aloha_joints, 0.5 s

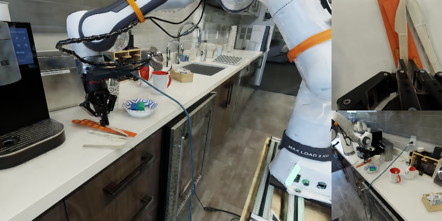R joints -4 37 29 -92 -12 112 33, 580 243 23, -26 3 -96, 10 100 0, 10. Camera 87 641 336, 48 -78 -40, -84 -54 5
[-0.064, 0.650, 0.513, -1.599, -0.207, 1.957, 0.572, 0.11]

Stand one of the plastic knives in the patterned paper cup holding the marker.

[-0.086, 0.528, 0.531, -1.629, -0.185, 1.925, 0.565, 0.00]
